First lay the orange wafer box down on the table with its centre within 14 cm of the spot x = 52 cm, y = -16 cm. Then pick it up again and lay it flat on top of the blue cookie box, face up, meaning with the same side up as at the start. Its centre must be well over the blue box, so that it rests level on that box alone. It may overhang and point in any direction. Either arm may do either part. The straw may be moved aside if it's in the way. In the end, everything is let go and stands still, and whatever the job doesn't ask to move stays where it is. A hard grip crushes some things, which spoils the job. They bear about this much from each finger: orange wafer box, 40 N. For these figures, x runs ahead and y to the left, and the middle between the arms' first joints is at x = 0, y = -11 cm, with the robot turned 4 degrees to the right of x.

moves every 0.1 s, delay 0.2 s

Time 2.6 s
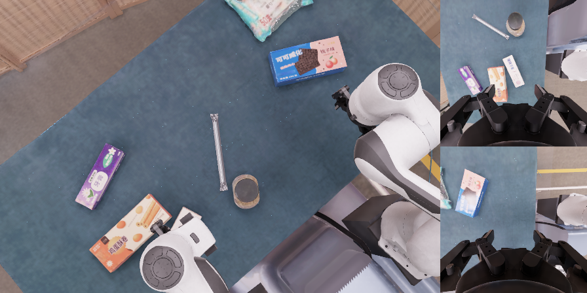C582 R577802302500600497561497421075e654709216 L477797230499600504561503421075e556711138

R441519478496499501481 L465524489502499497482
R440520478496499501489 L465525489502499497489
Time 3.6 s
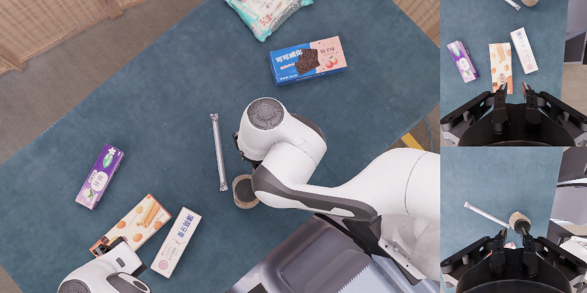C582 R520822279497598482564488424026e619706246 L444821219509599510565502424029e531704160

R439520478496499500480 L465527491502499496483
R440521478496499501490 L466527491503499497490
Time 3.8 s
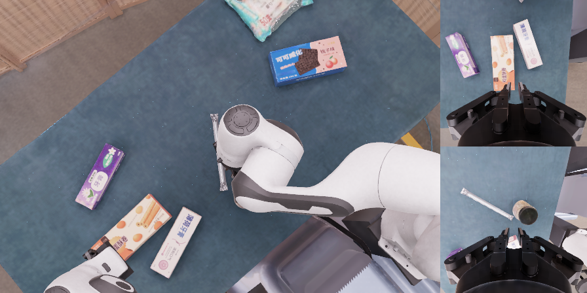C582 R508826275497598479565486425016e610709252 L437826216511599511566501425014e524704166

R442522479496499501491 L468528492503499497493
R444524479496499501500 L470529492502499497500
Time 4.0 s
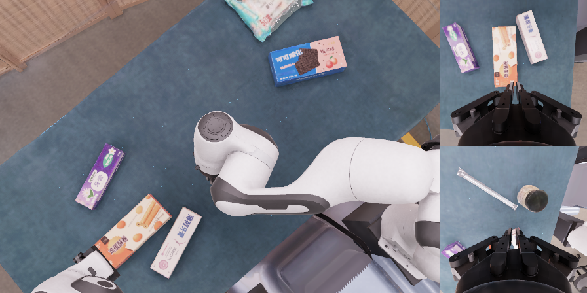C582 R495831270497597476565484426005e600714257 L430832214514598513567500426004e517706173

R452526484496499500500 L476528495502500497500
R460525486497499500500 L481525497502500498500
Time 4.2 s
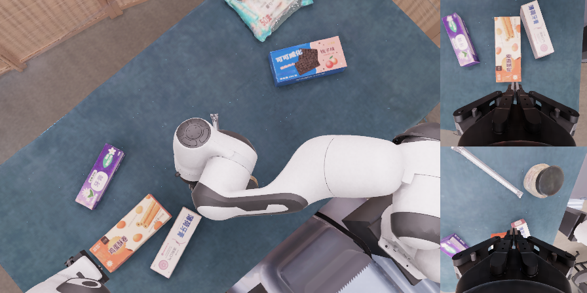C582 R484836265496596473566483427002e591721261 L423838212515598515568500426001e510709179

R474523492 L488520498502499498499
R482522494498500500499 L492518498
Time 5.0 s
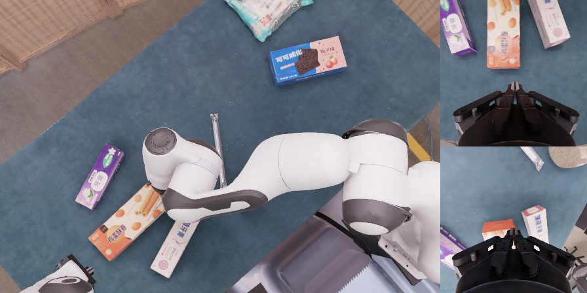C582 R468850259495595468567479429002e576736266 L416850210519597517569500427001e497716188

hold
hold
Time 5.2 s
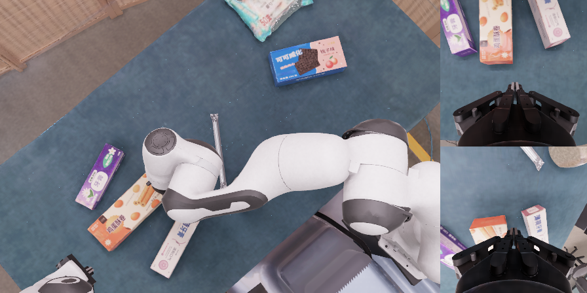C582 R468850259495595468567479429002e576736266 L416850210519597517568500427001e497716188

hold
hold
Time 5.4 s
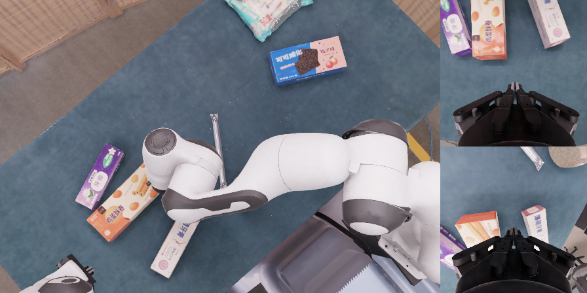C582 R468850259495595468567479429002e576736266 L416850210519597517568500427001e497716188

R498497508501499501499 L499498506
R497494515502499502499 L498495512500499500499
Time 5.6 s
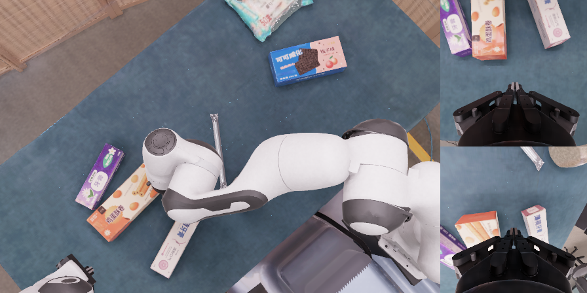C582 R468850259495595468567479429002e576736266 L416850210519597517568500427001e497717188

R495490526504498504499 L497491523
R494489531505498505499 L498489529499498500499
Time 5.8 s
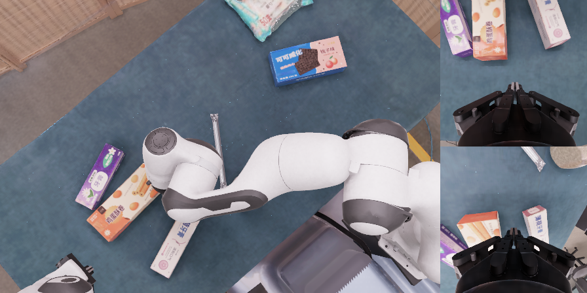C582 R467849262494595469568481429002e577736266 L416849212519597518569500427001e498717188

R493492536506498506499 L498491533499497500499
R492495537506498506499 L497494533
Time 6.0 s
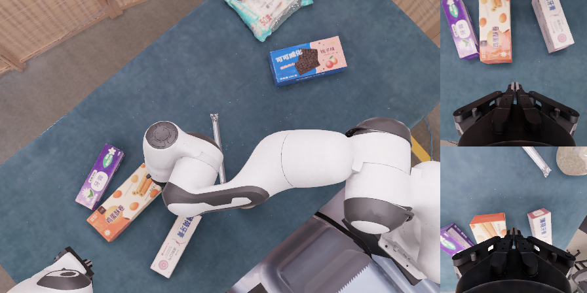C582 R466847267492596472569485429002e577735266 L415848217519597518569500428001e498717189

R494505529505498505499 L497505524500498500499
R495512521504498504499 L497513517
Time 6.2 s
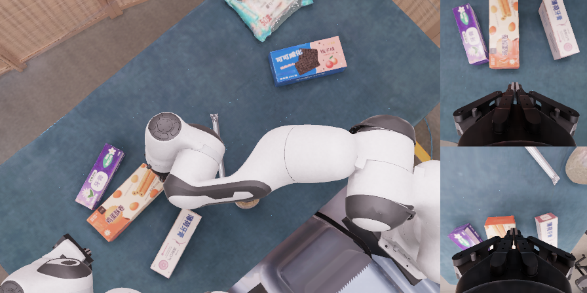C582 R465846275488596476571492430002e578735268 L415846224518597518571500429001e499717190

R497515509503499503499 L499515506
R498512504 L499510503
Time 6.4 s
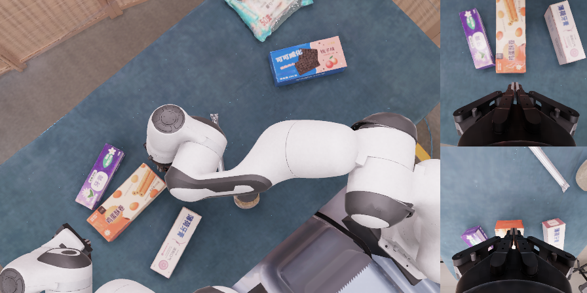C582 R464846281485597479572496430002e578735269 L414847229519597518572499430001e498718193

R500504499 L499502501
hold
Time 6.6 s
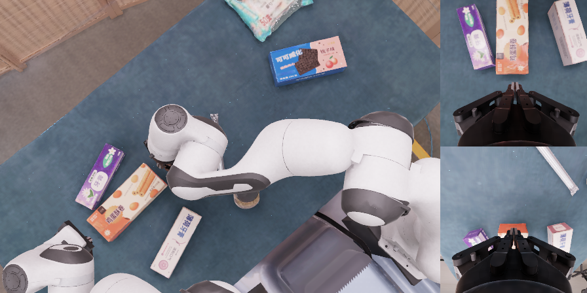C582 R463850282483597481572499431002e577737269 L414850230519597518572499430001e496720194

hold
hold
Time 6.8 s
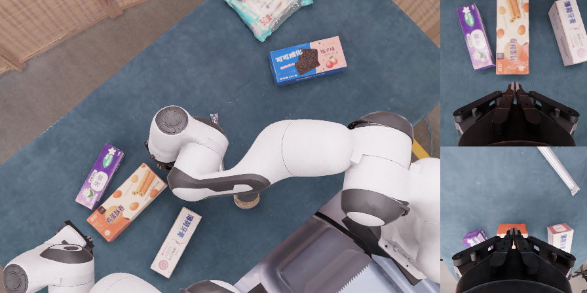C582 R463850282483597481572499431002e577737269 L414850230518597518572500430001e496720194

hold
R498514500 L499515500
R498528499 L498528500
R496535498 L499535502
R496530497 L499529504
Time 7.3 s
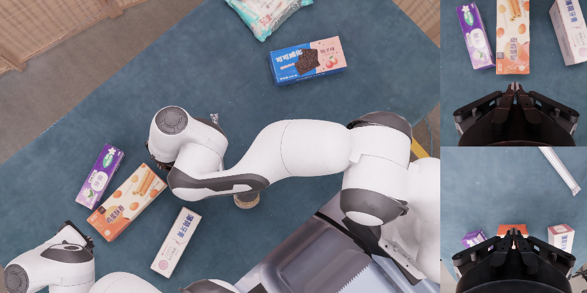C582 R463855282483597481572499431002e575740270 L414856230518597518572499430001e494722196

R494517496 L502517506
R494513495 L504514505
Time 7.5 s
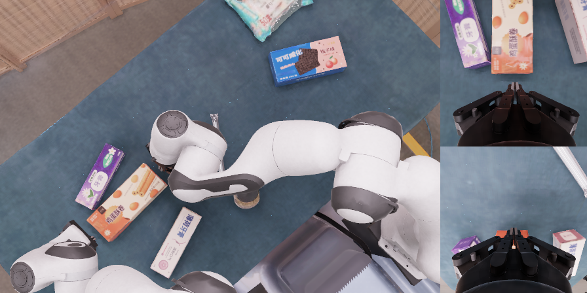C582 R462862281483597481572499431002e573743271 L414862231518597518572499430001e491725198

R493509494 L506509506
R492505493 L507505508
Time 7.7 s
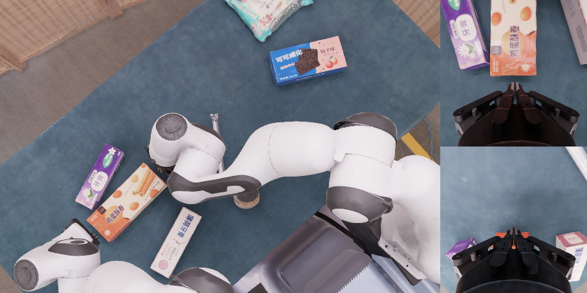C582 R462864280483597481572499431002e572745271 L415865232518597518572499430001e490726199

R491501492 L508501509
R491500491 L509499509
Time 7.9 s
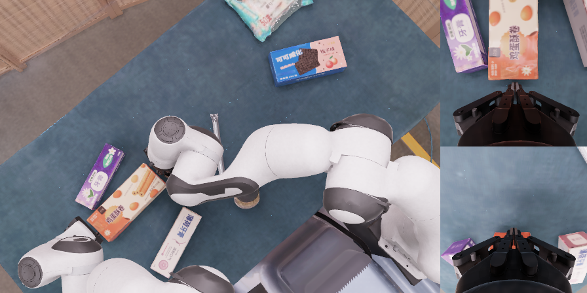C582 R460866279483597481572499431002e571747270 L416867233518597518572500430001e490727200

R492500492 L509499508
R491500491 L509499509
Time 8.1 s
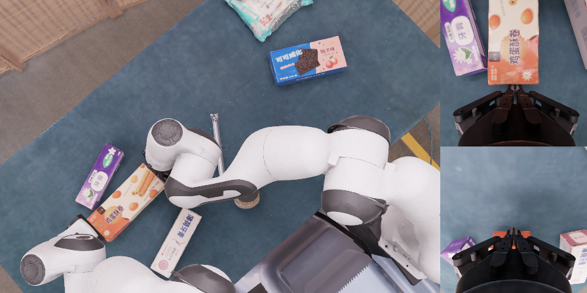C582 R459866278483597482572499431002e570747269 L417867234518597518572500430001e490727200

R492498491 L509497509
R492496491 L509495509
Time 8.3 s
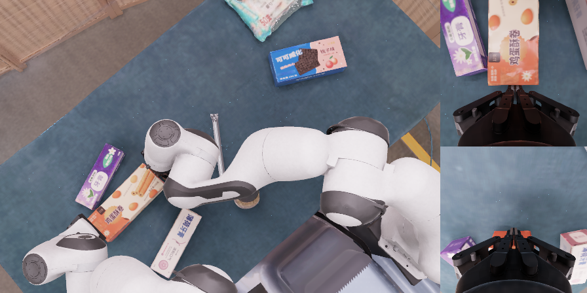C582 R459866278484597482572499431002e570748269 L417867234517597518572500431001e491727200

R493491491 L510491508
R493487490 L510488508
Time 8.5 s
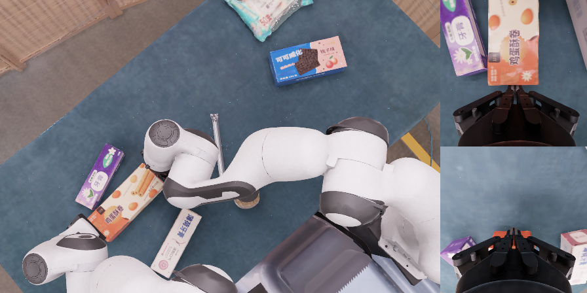C582 R459866278484597482572499431002e570748269 L417866234516597518572501431001e491726200

R494482490 L511484508
R494481490 L510482508
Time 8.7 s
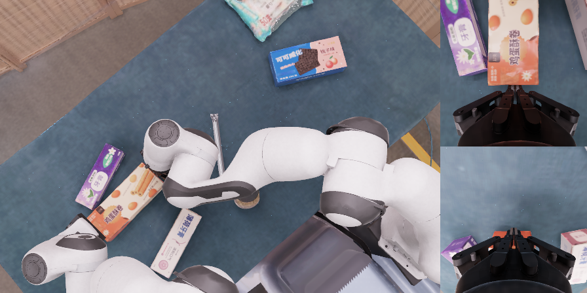C582 R458865278484597483572499431002e570747269 L417865234516597518572501431001e492726200

R494481489 L511482508
R494481489 L511482507
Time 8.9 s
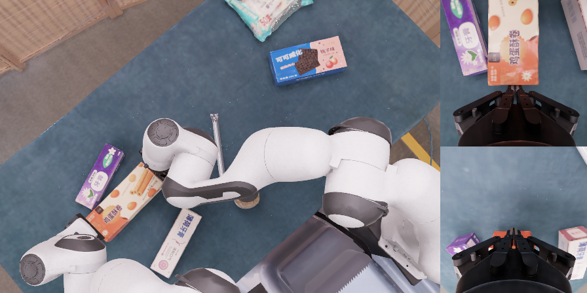C582 R458862279484597483572499431002e571746268 L417862234516597518572501431001e493724199

R494488489 L511490507
R494494490 L510496508
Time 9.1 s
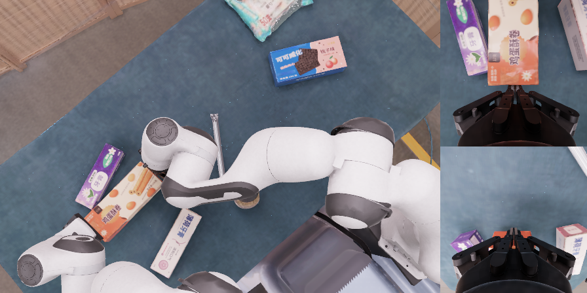C582 R458858279484597483572500431002e572744268 L417858234516597518572501431001e495722197

R494499490 L510501508
R493498490 L509500508
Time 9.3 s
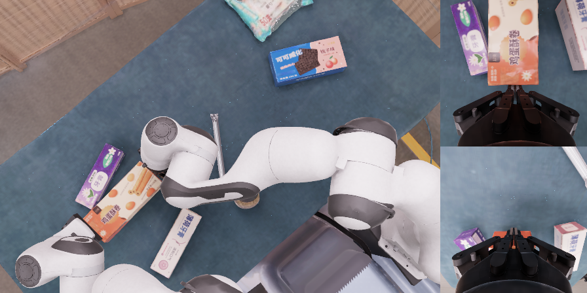C582 R459857278485597483572499431002e572743268 L417857234516597518572501431001e495722197

R493497490 L509499508
R493497490 L509499508
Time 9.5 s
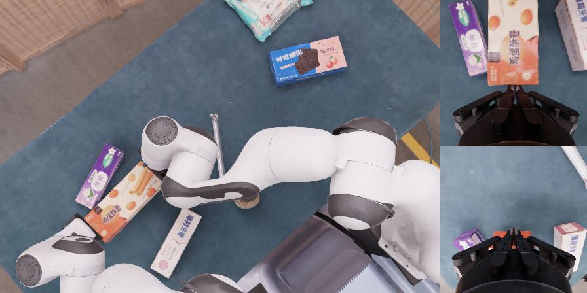C582 R459857278485597483572499431002e572743268 L417857234517597518572501431001e495722197

R493497490 L509499508
R493497490 L509499508
R493493489 L509495509
R492489489 L510491509
R494482490 L513484511
R497478490 L517480512
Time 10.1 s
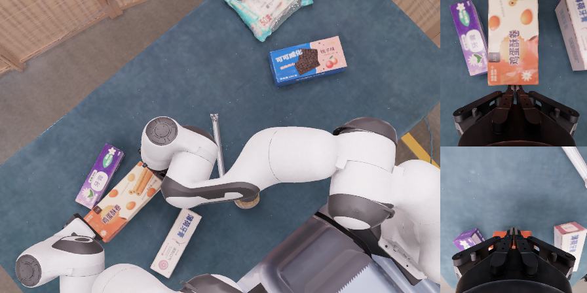C582 R458857279485597483572499431002e572743268 L417856234516597518572501431001e496721197

R506477494498501502499 L525479516
R512478497498501502499 L531481519500501497499
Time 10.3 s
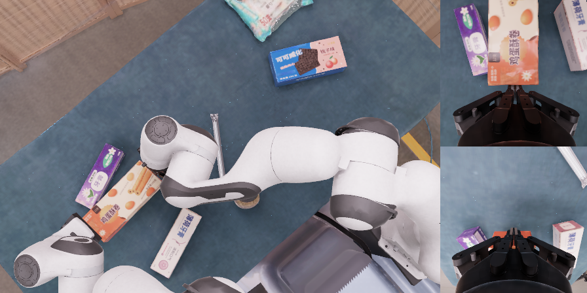C582 R459853279485597483572499431002e573741267 L417853235516597518572501431001e497720195

R523486502498502503499 L540489526500503497499
R528492504498503503499 L543495530500504498499
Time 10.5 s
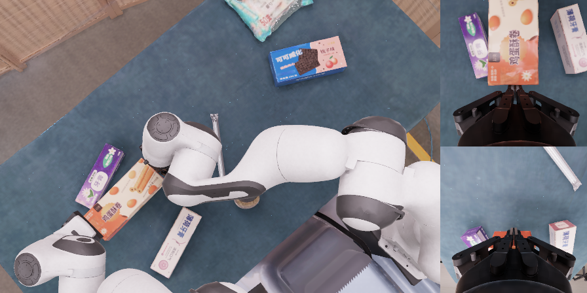C582 R463848281485597483572499430002e577736267 L421848237516597518572501430001e501717193

R536497506498505503499 L549500534501505498499
R540497506498506502499 L551499536501506498499
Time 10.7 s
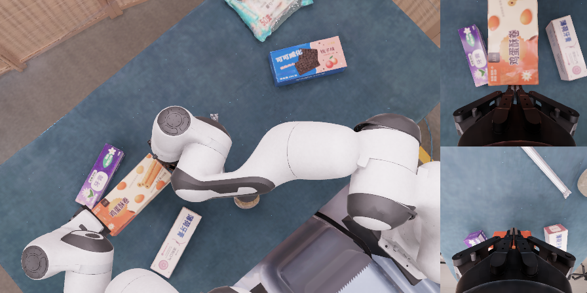C582 R468847284484597484571499429002e581732268 L426847240517597517570500429001e503715193

R543495507499508503499 L553498540500509498499
R545496507499510503499 L553498542500510498499
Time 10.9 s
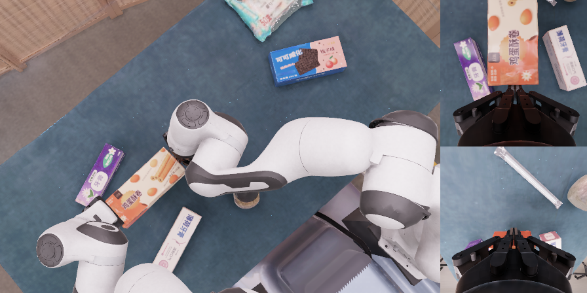C582 R478847288484597484568499426002e586727268 L434847246518597517568500426001e506714193

R546497506499511503499 L554499543500511498499
R545496504499512503499 L554499542500512498499
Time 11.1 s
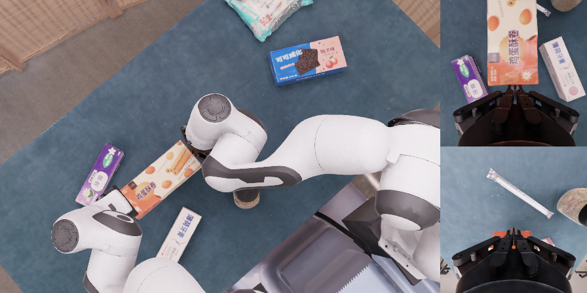C582 R492847293482597486561499421002e594721267 L445847255519597515561500420001e510713194

R543495505499512503499 L554499543500513498499
R543495505499512503499 L555499543500513498499
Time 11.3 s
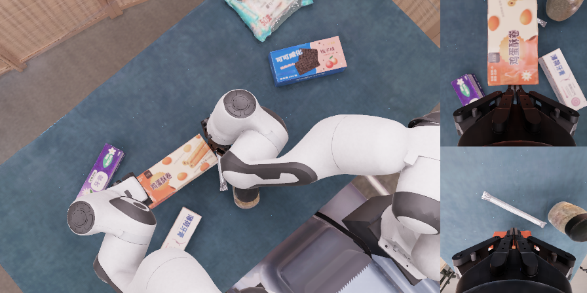C582 R501847295481597486555499417002e599717265 L451847261520597514555500417001e512713195

R541496506500513502499 L556500543500513498499
R540496506500513502499 L556500543500512498499
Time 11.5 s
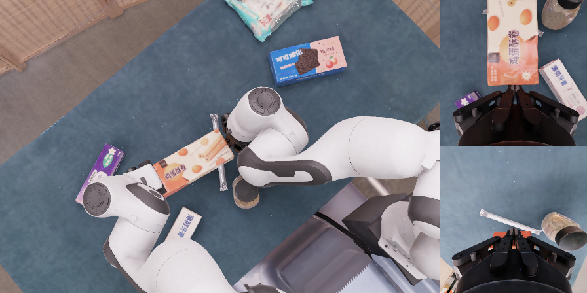C582 R513847298480597488547499412002e605713263 L460847269521597512547500412001e514713196

R539495507500512502499 L557500542499512497499
R538495509500511503499 L559500542499512497499
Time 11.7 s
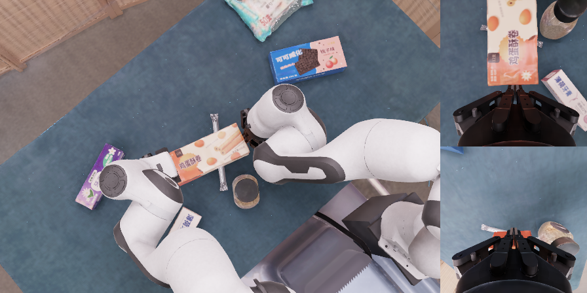C582 R524847301479597490538499408002e610710260 L469847277522597510538501408001e515713199

R537495512500510503499 L560499540499511497499
R536495512500509502499 L561500538499509498499
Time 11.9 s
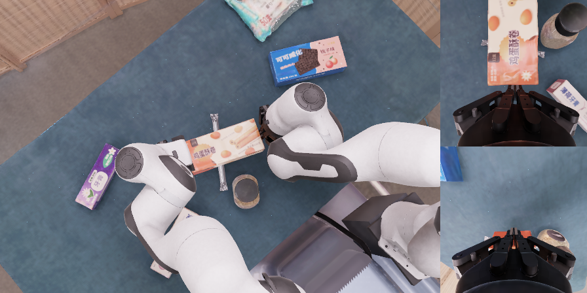C582 R538847305478597493528499404002e616708256 L480847287523597507528501404001e517715203

R535495514500506502499 L561499535499507498499
R534494516500505502499 L561500534499506498499
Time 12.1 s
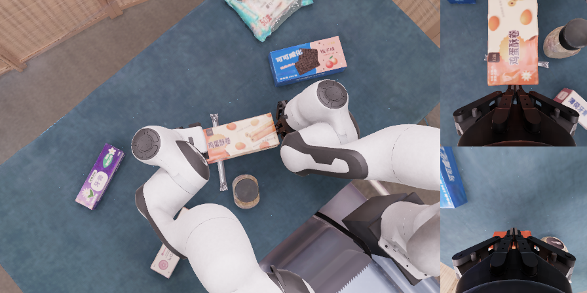C582 R546848307477597494522499403002e619707254 L487847293523597506523501403001e519716205

R527502515500503502499 L555507527499504497499
R520509514 L550515522498503497499
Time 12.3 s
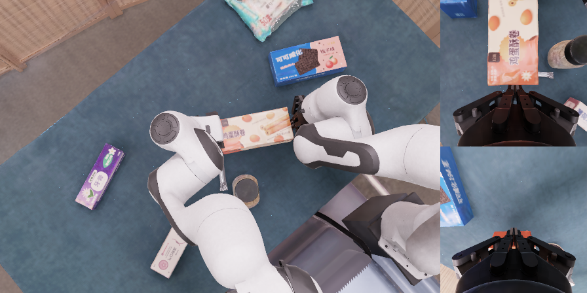C582 R559847312476597496517500401002e623705252 L499847301523597505517501402001e521717208

R504521507 L534526513
R494528503 L524531508
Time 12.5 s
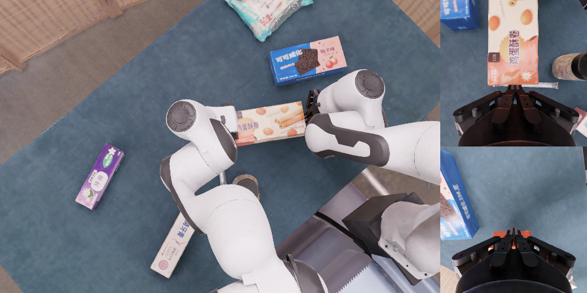C582 R565849315476597496516500401002e624705253 L505848305524597504516500401001e522719211

R486528499 L516530502
R485523498 L515525502
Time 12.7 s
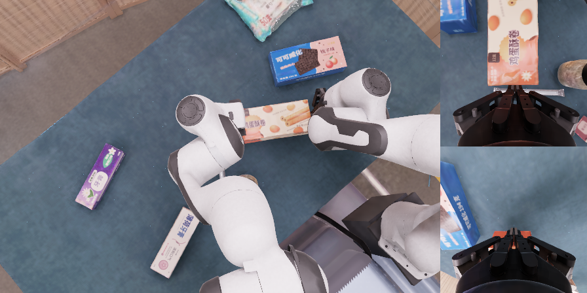C582 R569854316476597496516500401002e621707257 L508854307524597503515499401001e522722215

R486515499 L516517503
R486512498 L516514503
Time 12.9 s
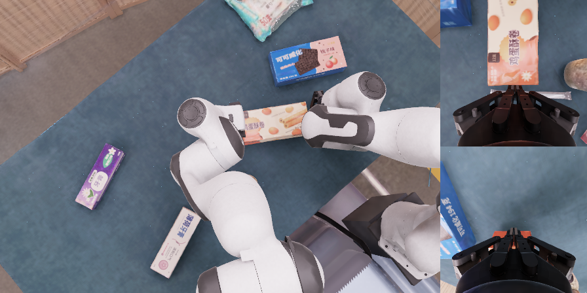C582 R569861316477597496516500401002e617709263 L508861307524597503515499401001e521725218

R485508498 L516509502
R485505498 L516506502
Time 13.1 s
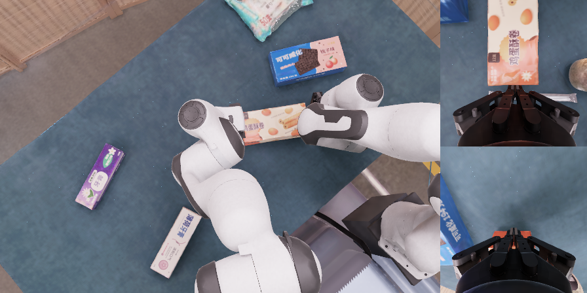C582 R569865317477597496516500401002e614711267 L508865307524597503515499401001e520727221

R485500498 L515502502
R485498498 L515500502
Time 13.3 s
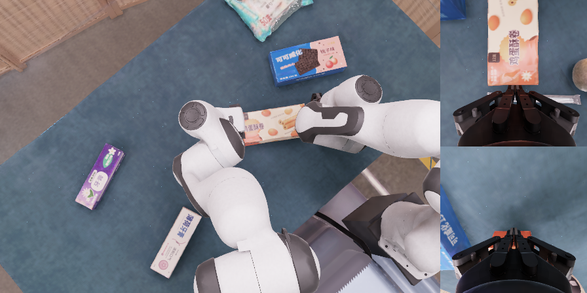C582 R569867317477597497516500401002e613712269 L509867307524597503515499401001e520728221

R485498498 L516500502
R486498498 L516499502
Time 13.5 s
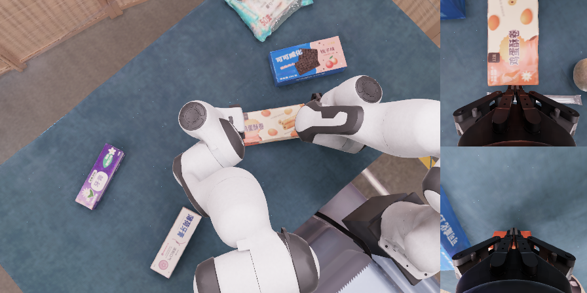C582 R569867317477597497516500401002e613712269 L508867307524597503515500401001e520728221

R486498497 L516499502
R486498497 L516499502
R486498497 L516499502
R486498497 L516499502
R490498498 L512499501
R495498499 L507499500
R501498500 L501499499
R505498500 L497499499
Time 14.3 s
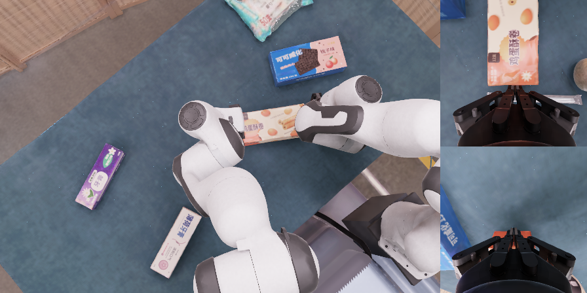C582 R569867317476597497516500401002e613712269 L508867307524597503515500401001e519728221

R508498500 L493499499
R507499499 L493499499
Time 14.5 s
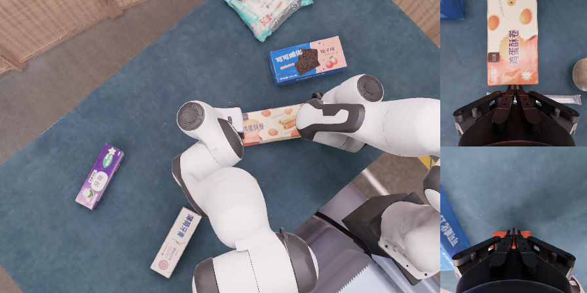C582 R569867317475597496516500401002e614712269 L508867307525597503515499401001e519728221

R506499500 L494499499
R506499500 L494499499
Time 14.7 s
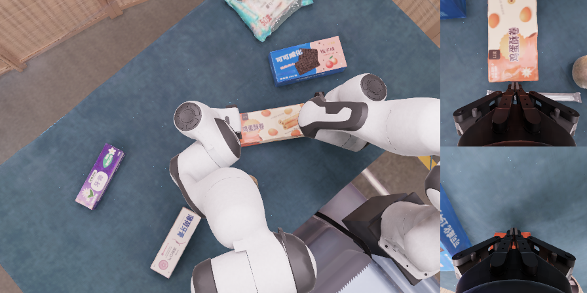C582 R571866317475597496516500401002e615712269 L507867306526597503515499401001e518728221

R508499500 L493500499
R509499500 L492500498
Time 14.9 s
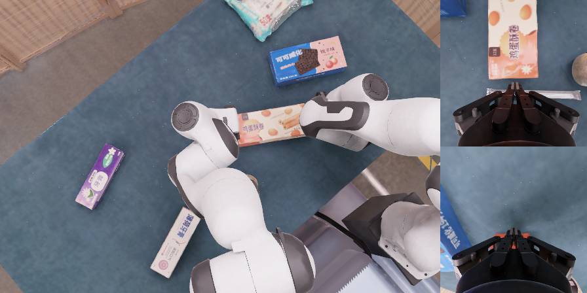C582 R572866317475597496516500401002e615712269 L506867306526597503515499401001e518728221

R506498500 L493500499
R504499500 L497499499
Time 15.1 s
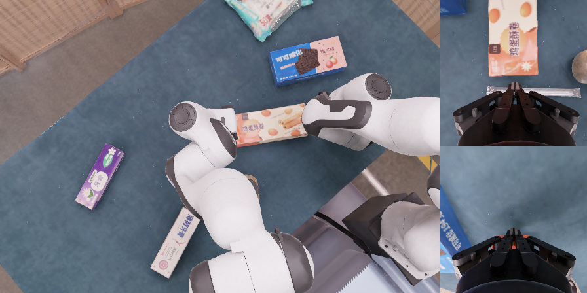C582 R574866318475597496516500401002e616711269 L504867306526597503515499401001e517728221

hold
hold
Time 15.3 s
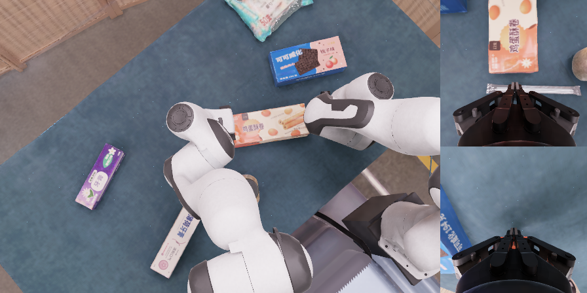C582 R574866318475597496516500401002e616711269 L503866306526596503515499401001e517728221

hold
hold
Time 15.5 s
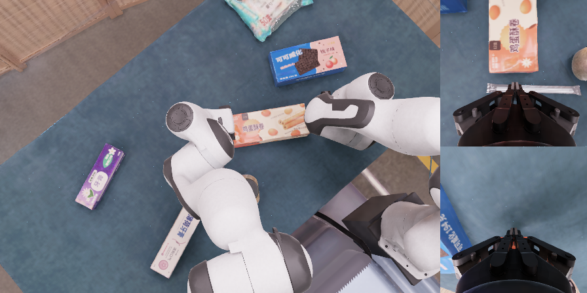C582 R575866318475597496516500401002e616711268 L503866306526597503515499401001e517728221

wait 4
R492500498 L507500501
R485501497 L515501503
R479501497 L520501503
